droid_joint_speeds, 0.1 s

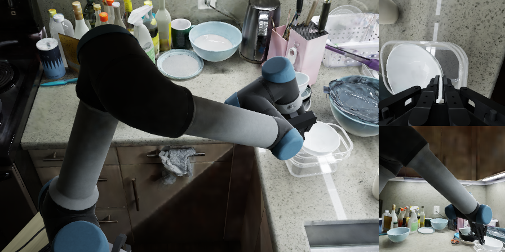R joints -216 -66 101 -146 -96 -254, 608 -316 132, 22 -30 -93, -55 74 -38, 5. Camera -271 -400 1013, 63 32 -71, 45 -89 0

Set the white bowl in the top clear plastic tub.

[-0.01, 0.00, 0.00, 0.02, 0.03, -0.03, 0.76]
